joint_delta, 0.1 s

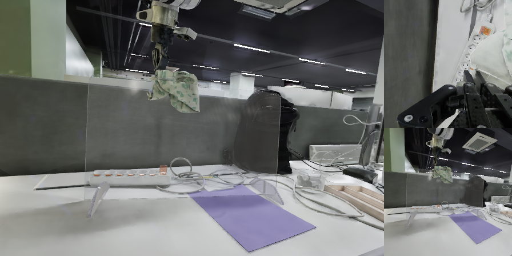R joints 9 22 5 -84 -9 125 -77, 746 154 426, 34 -3 -94, -94 -7 -34, 9. Camera 37 311 311, 91 -40 -9, -39 -92 7

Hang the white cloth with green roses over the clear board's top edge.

R499498500498502499500492
